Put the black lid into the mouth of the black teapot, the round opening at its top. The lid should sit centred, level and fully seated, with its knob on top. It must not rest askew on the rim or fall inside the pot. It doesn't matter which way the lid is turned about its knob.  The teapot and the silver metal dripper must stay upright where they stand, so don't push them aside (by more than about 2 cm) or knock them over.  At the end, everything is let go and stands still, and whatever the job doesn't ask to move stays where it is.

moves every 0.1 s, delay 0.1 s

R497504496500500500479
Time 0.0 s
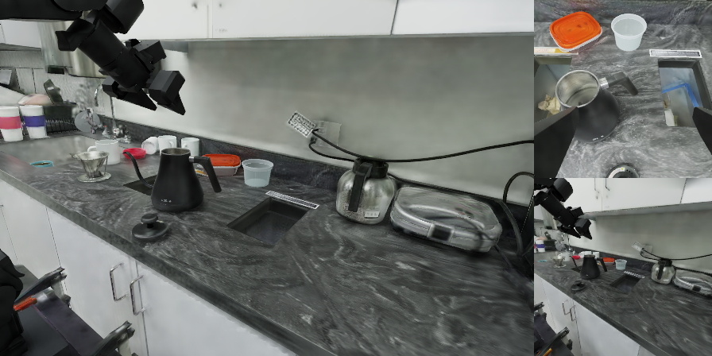C520 R445520397539565565587498451086

R493508491500500500479
R486519480500499500493
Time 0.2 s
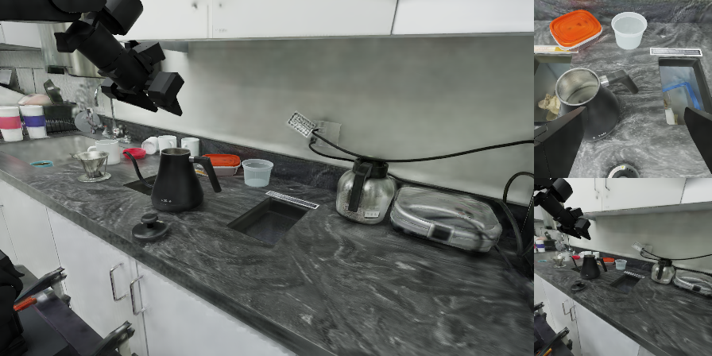C520 R444521396538565565587498451065

R480527472501499500509
R476538466
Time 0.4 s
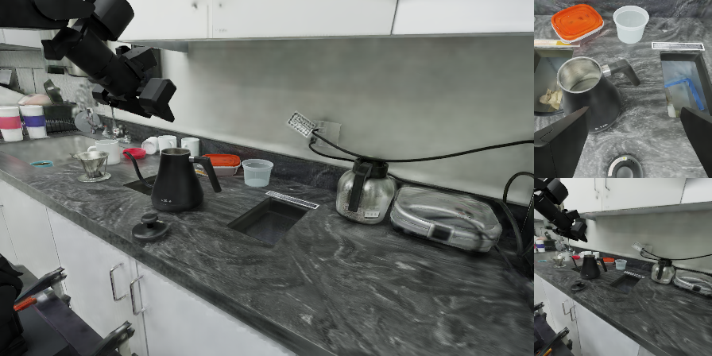C520 R441525391538565566588498452068

R474543465501498500500
R477549467
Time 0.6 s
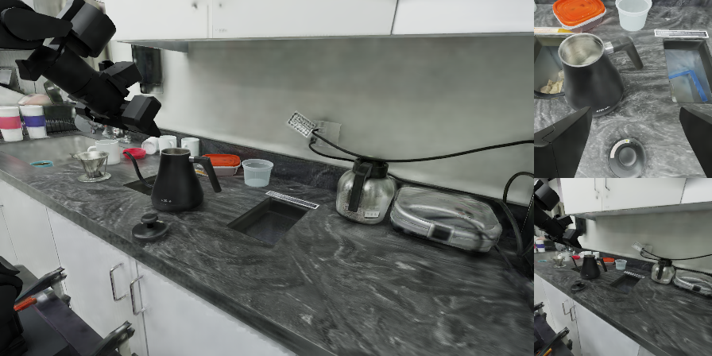C520 R436533384537565566588499452066

R480552471
R486552482500499500500
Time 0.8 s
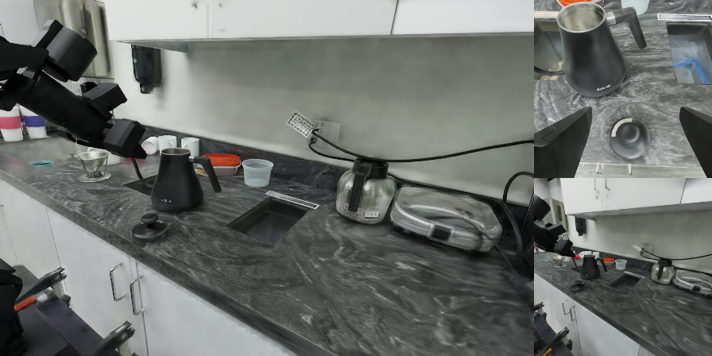C520 R431543377536565567588499453066

R492550490
R497536498501499499500
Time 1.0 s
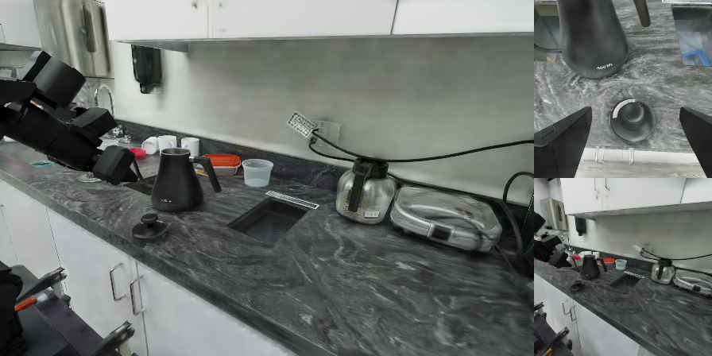C520 R428556373536565567588499453066

R500522503
R501508503
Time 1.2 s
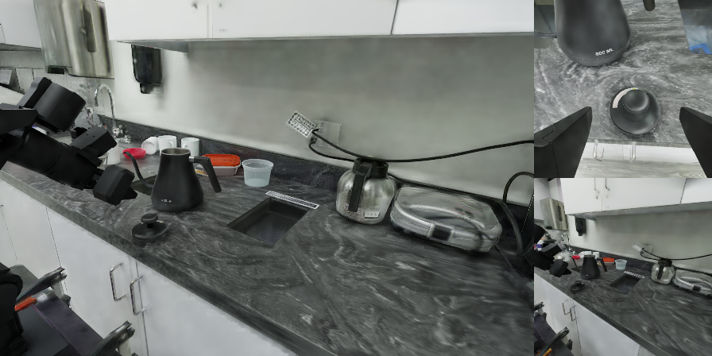C520 R428561374536564568589499454066

R500502501
hold
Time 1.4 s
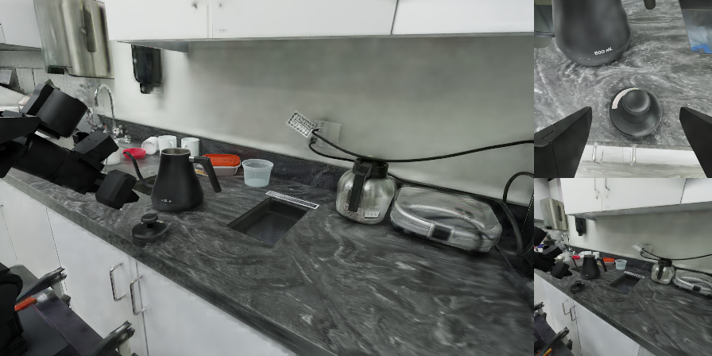C520 R428562374536564568589499454066

hold
R503503503
R506506507
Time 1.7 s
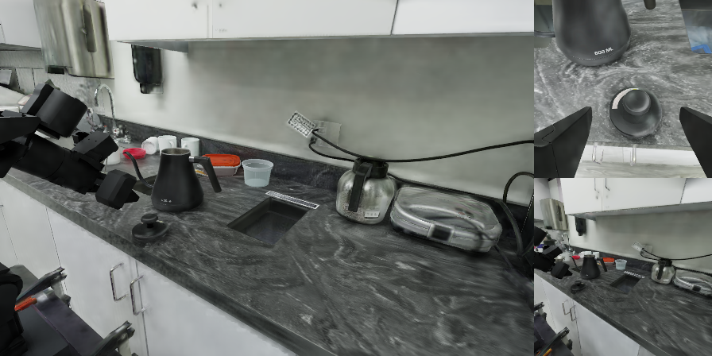C520 R428562374536564568589499454066

R511518513
R514529518
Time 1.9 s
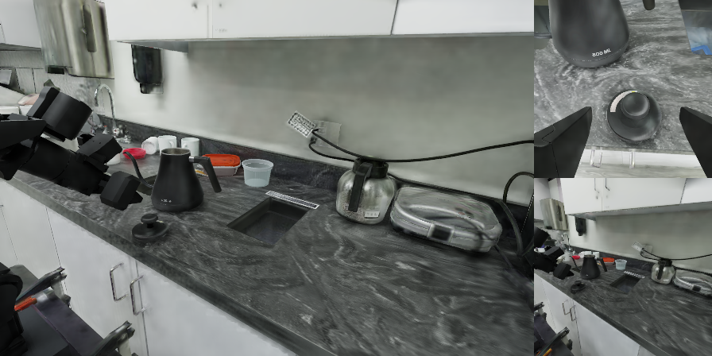C520 R430565376536564568589499454066

R513532519
R511530518
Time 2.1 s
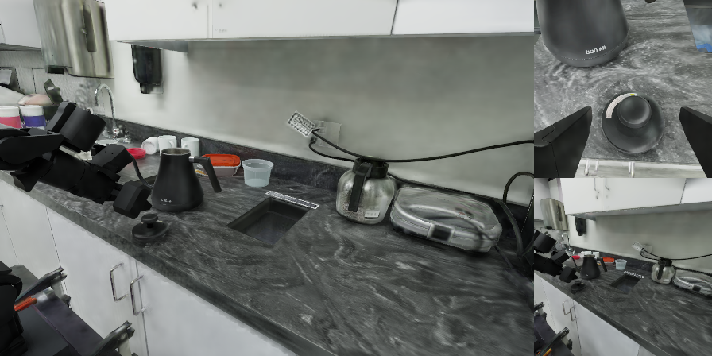C520 R433571380536564568589499454066

R509525514
R506520511
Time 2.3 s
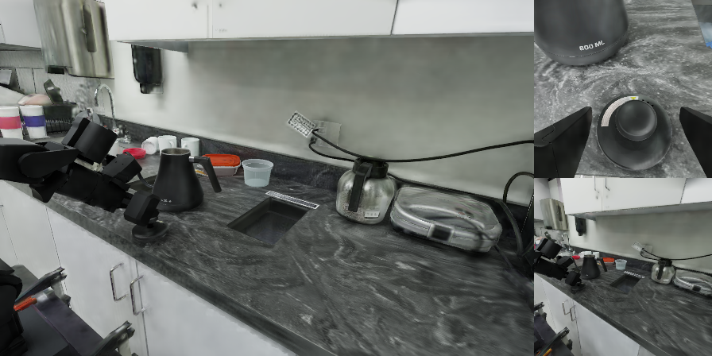C520 R435576383536564568589499454066

R504514508
R503511506
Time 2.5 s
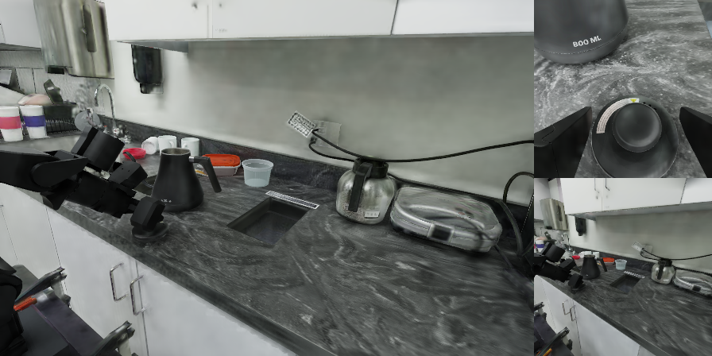C520 R436579385536564568589499454066

R502506503
R501502501
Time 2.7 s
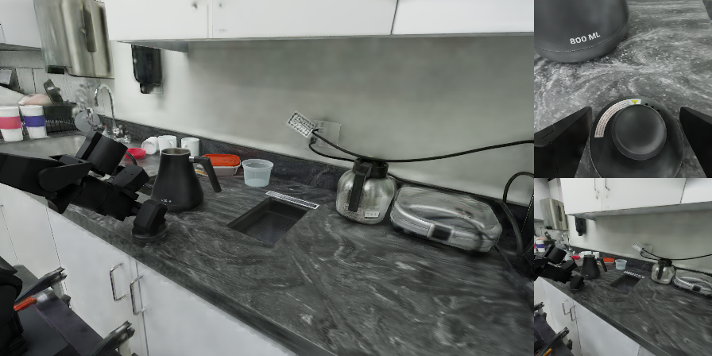C520 R436581386536564568589499454066

hold
hold
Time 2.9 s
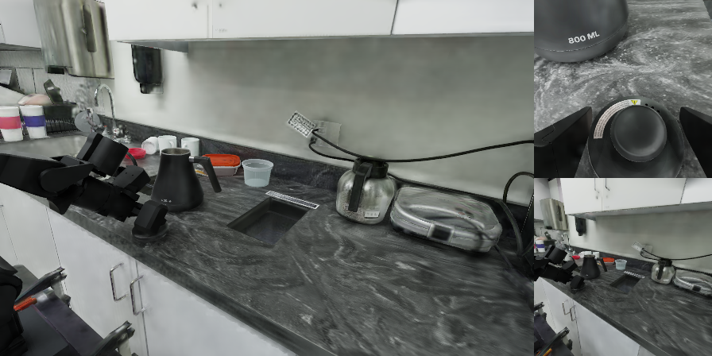C520 R436581386536564568589499454066

hold
R500500500500500501460
R500500500500500501460
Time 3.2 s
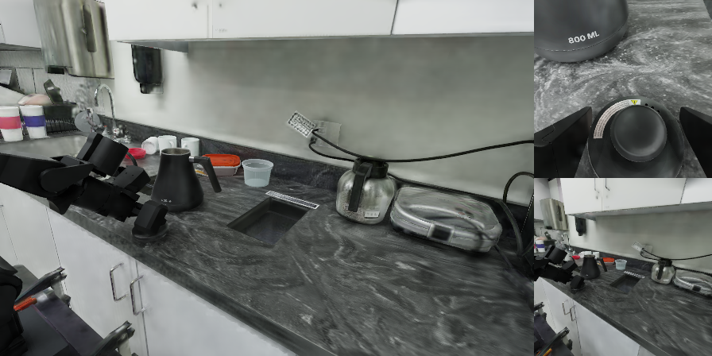C520 R436581386536564568589499454059

R500500500500500500469
R500500500500500500486
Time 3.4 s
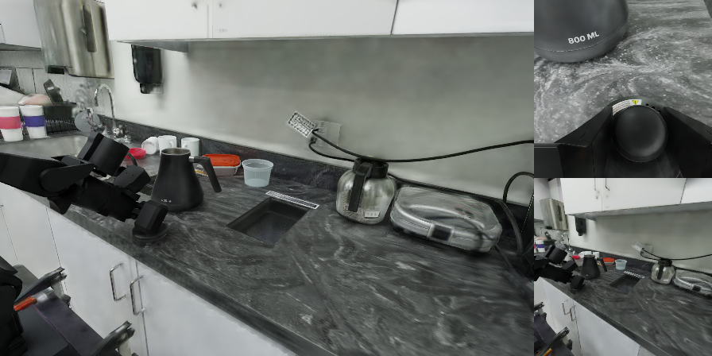C520 R436581386535564568589500454034

R500500500500500500487
R500500500500500500487
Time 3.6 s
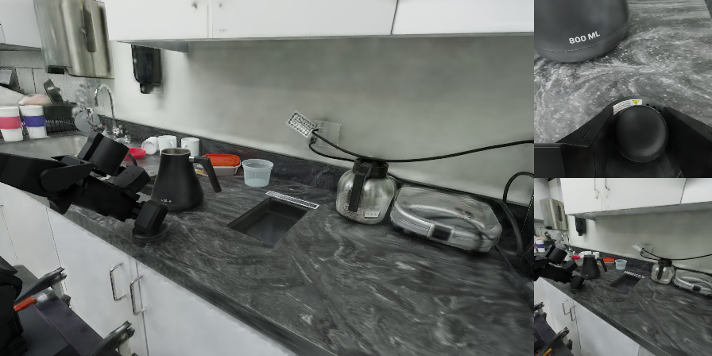C520 R436581386535564568589499454034

R500500500500500500487
R500494500
R500488500
R499472502
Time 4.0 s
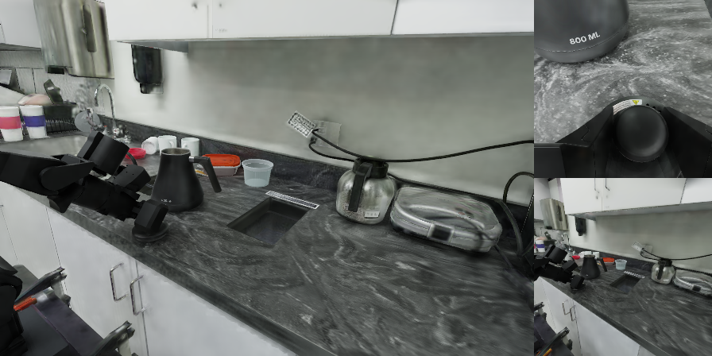C520 R436580386535565568589500454034

R499460503500499500490
R497448506500498500490
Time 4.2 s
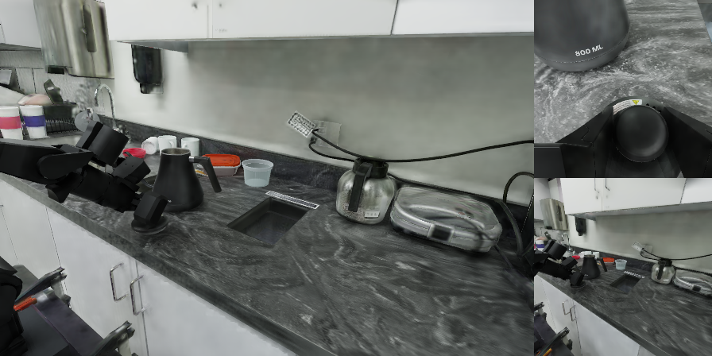C520 R436574386535565568589499455034

R496442509500497500490
R493441514500496500490
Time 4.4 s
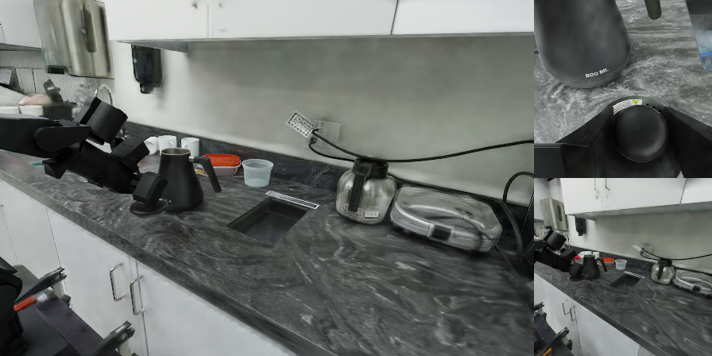C520 R435560388533565568590499457034

R492443518500495500490
R491447525500494500490
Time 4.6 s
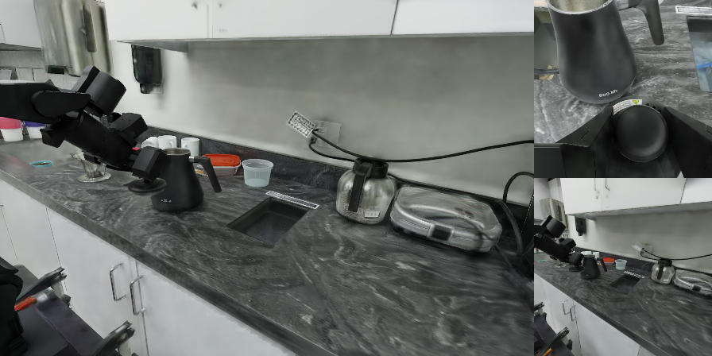C520 R434552391532565569591499459034

R491450531500494500490
R492464536501494500490
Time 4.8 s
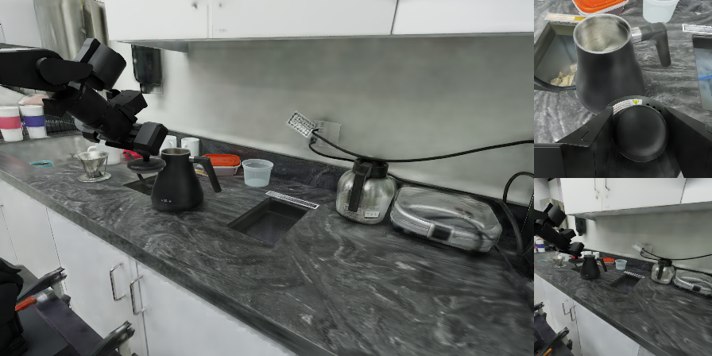C520 R432539398528565571593499464034

R494477539500495500490
R497491530500496500490
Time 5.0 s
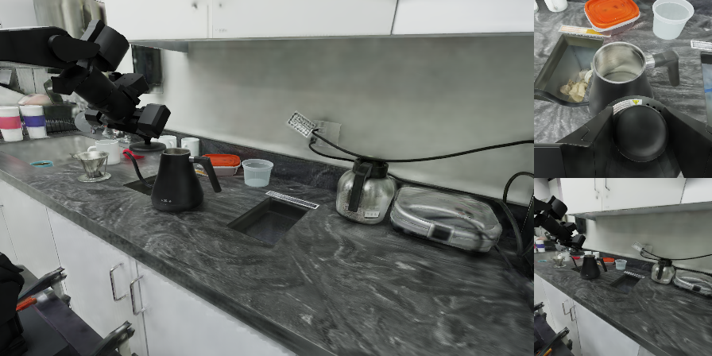C520 R431534406525565572595500468034

R499496520
R501500508
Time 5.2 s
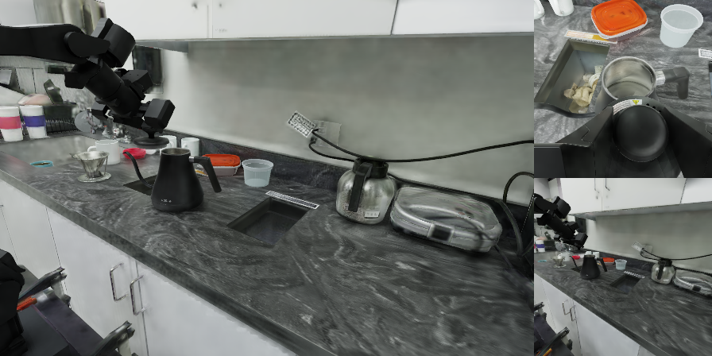C520 R430534410524565572595499469034

R500500503
hold
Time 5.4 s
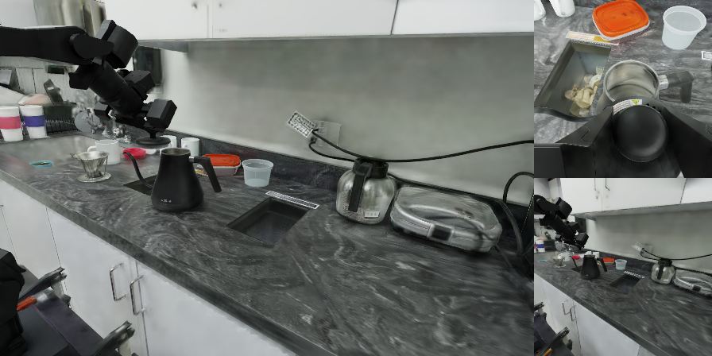C520 R430534411524565572595499469034

hold
R502499506
R504499512
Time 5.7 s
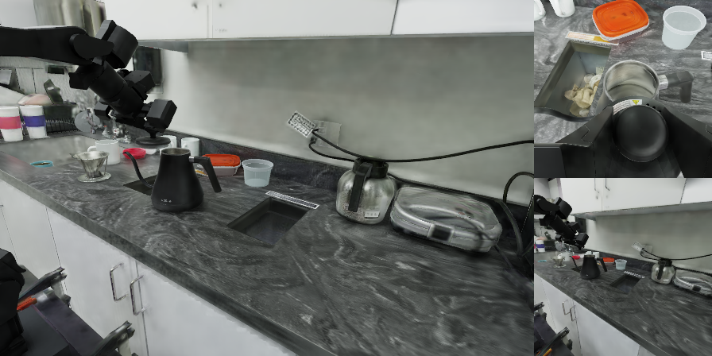C520 R430534412524565572595499469034

R508499525
R511499535
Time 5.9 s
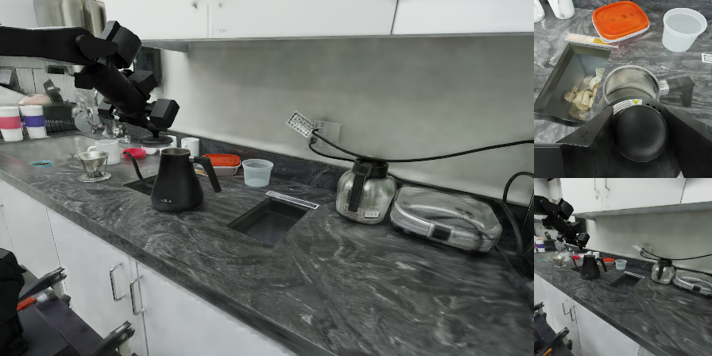C520 R431534415524565572595499469034

R512502540
R512505538
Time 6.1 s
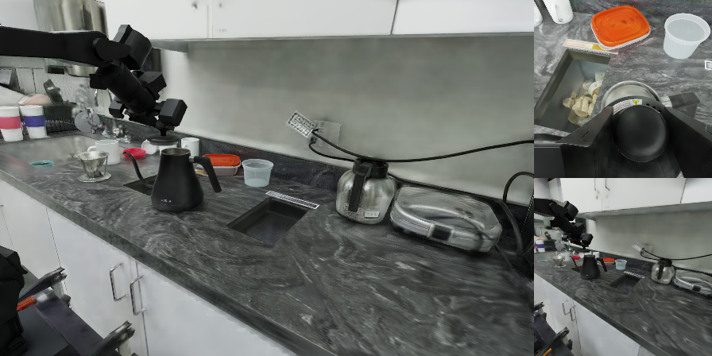C520 R434534424524565572595500469034

R508511526
R504515515
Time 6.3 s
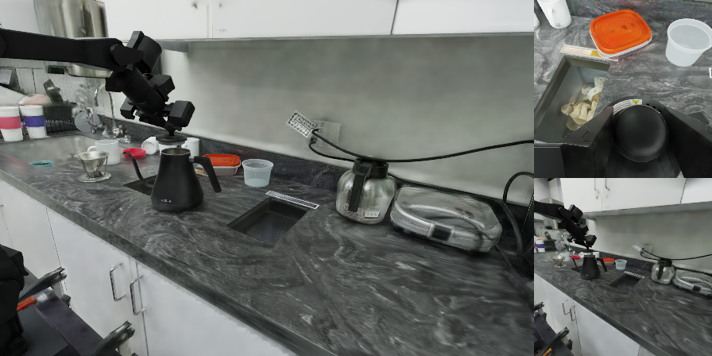C520 R436537430524565572595500469034

R502515506
R500513502
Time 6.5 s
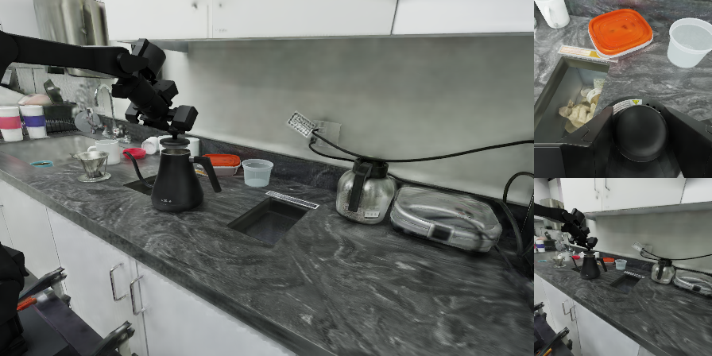C520 R437539431524565572595500469034

R500511500
R500509499
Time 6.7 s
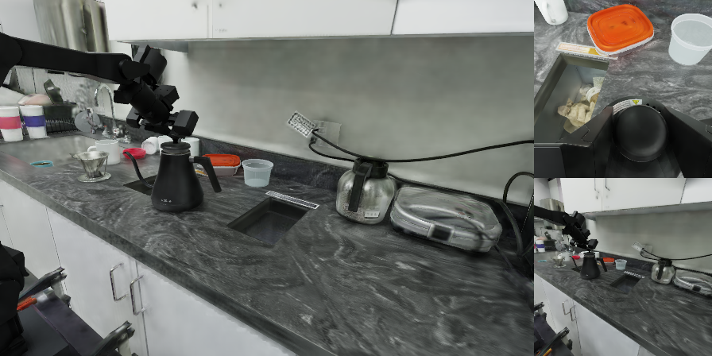C520 R437542432523565572595500469034

R500509500
R499508500
